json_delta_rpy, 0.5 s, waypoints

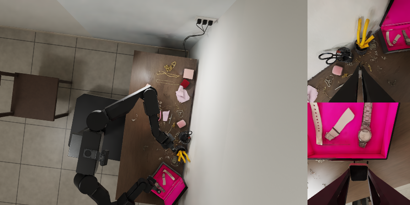R 426 -230 94, 8 -3 -100, -43 -90 -1, 38. L 522 100 229, 58 -35 -74, -56 -83 -5, 6. Camera 283 426 2003, 3 -3 -100, 98 20 2

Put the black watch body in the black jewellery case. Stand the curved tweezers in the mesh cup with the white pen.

{"right": {"position": {"x": 44.7, "y": 8.2, "z": -21.0}, "rotation": {"roll": -0.4, "pitch": 0.3, "yaw": -6.7}, "grip": 0.34}, "left": {"position": {"x": 78.1, "y": 33.8, "z": -10.4}, "rotation": {"roll": -10.7, "pitch": -16.9, "yaw": 3.7}, "grip": 0.01}}
